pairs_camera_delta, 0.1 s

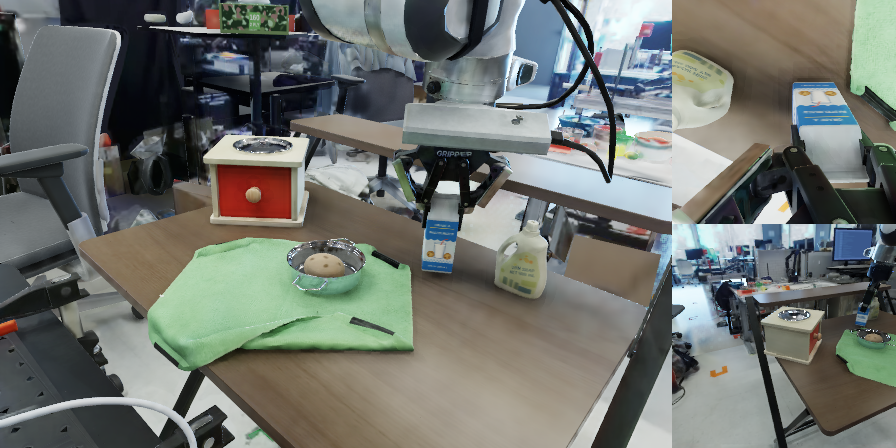R 138 -6 599, 0 82 57, -99 -9 13, 38. Camera 311, 4 -91 -41

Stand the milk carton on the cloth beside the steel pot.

position x=-32 y=-65 z=-31 rotation rx=-0.4 ry=+0.1 rz=+0.8 grip=-38
